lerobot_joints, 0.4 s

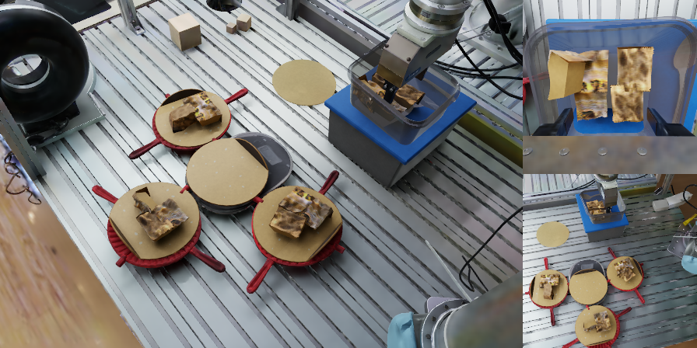R joints -39 -95 100 -96 -90 -40, 421 -192 181, 0 -1 -100, 3 -100 1, 84. Camera 141 399 729, 44 -39 -81, -65 -76 2
{"j1.pos": -38.6, "j2.pos": -94.6, "j3.pos": 100.2, "j4.pos": -96.2, "j5.pos": -90.4, "j6.pos": -39.9, "grip.pos": 78}

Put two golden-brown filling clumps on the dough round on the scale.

{"j1.pos": -38.6, "j2.pos": -94.3, "j3.pos": 101.7, "j4.pos": -97.9, "j5.pos": -90.5, "j6.pos": -39.9, "grip.pos": 79}
